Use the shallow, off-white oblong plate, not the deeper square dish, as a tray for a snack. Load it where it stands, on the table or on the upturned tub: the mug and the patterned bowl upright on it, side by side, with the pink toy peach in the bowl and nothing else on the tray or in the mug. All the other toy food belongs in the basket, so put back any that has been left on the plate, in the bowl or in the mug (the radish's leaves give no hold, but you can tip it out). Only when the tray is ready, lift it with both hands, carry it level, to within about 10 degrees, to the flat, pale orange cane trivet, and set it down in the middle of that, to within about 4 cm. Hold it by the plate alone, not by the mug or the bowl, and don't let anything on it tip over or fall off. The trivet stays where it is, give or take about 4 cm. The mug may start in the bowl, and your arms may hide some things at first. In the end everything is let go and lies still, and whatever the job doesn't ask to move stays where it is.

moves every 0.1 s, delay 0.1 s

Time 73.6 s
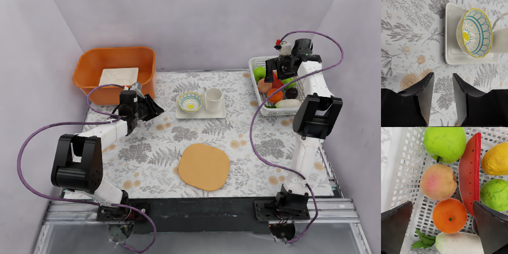C559 R597686430478574564595501531085 L462689387538553576581442500028

R491534512
R491531513
R492526512
R494522510
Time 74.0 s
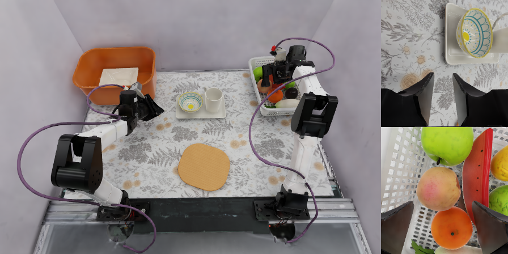C559 R596694433477573564594501533083 L462689387538553576581442500028

R495520508
R496517506
R496517505
R496517504
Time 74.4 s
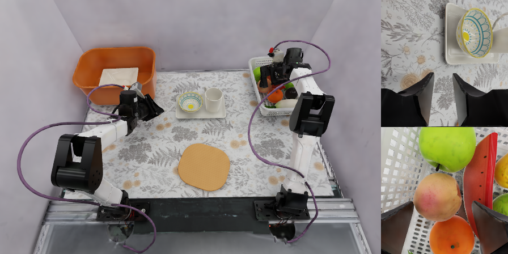C559 R595698435477573565594501533083 L462689387538553576581442500028

R496517505
R496517505
R496516504
R497512503
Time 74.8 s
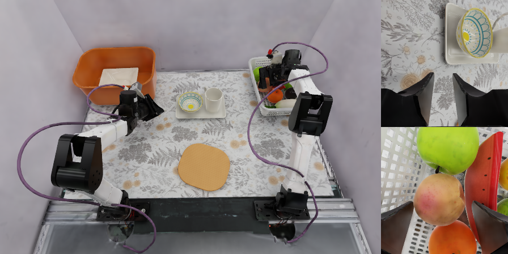C559 R595701436477573564594501533083 L462689387538553576581442500028

R497508503
R497505503
R497505502
R497506502
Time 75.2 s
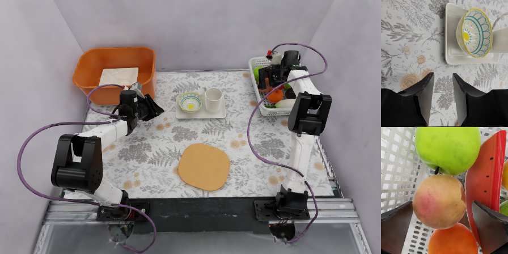C559 R595701436477573564595501533083 L462689387538553576581442500028

R497506502
R497506501
R498506500
R500506498
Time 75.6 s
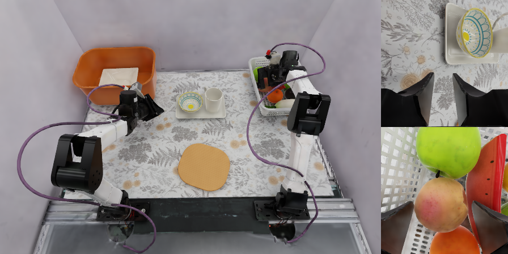C559 R594702437478573565595500531083 L462689387538553576581442500028

R502503499
R502501499
hold
hold
